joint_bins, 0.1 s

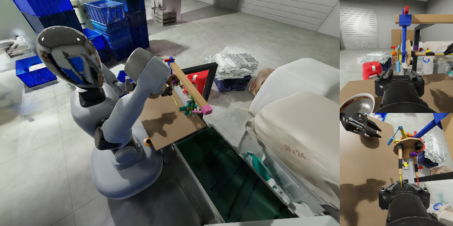R joints -98 -80 78 121 115 -27 17, 455 70 631, 57 28 -77, 82 -17 54, 5. L joints 47 15 40 -140 -63 -36 -39, 419 292 588, 98 -14 -17, -14 -99 1, 33. Camera 75 -585 1304, 32 57 -76, 87 -49 0

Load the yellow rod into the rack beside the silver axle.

128 129 127 127 123 128 125 0 128 128 128 128 128 128 128 85
